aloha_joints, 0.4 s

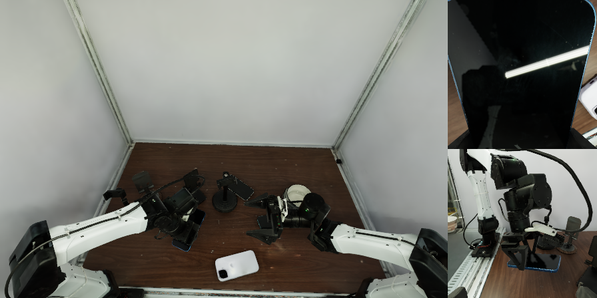R joints 46 84 36 47 -45 1, 187 -32 251, -2 100 -1, 100 2 -2, 88. L joints -49 81 57 -50 1 -26, 191 176 113, 16 -23 -96, -40 -90 14, 71. Camera -124 49 876, 69 0 -72, 3 -100 2
[-0.854, 1.405, 0.997, -0.876, 0.026, -0.454, 0.80, 0.804, 1.458, 0.633, 0.815, -0.789, 0.014, 1.00]

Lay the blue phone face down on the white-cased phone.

[-0.863, 1.236, 0.819, -0.484, 0.163, -0.250, 0.64, 0.804, 1.458, 0.633, 0.815, -0.789, 0.014, 1.00]
